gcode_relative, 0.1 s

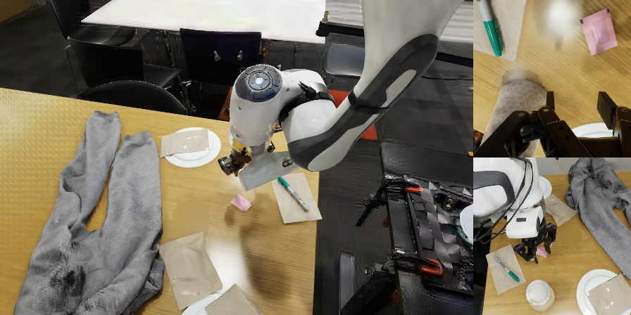R 570 -49 90, 11 -30 -95, 78 61 -10, 50. Camera 472 428 646, 17 -67 -73, -97 -24 -1

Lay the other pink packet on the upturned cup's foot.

G91 G1 X0.5 Y5.6 Z-6.0 A2.0 B1.0 C3.0 S50.1
